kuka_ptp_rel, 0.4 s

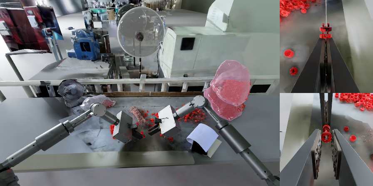R joints 130 -92 -93 -72 65 84 -63, 548 -61 106, 0 70 -71, 100 0 -1, 11. L joints 48 101 -65 -74 -59 65 47, 548 0 65, 0 -71 -71, -100 0 0, 0. Torso joints 199. Base. Camera 80 3 694, 82 0 -58, 0 -100 0

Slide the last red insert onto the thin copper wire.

R: PTP_REL {A1 0.15, A2 -0.50, A3 -0.36, A4 0.71, A5 -0.33, A6 -0.67, A7 -0.26}
R: GRIP(5.3)
L: GRIP(0.0)
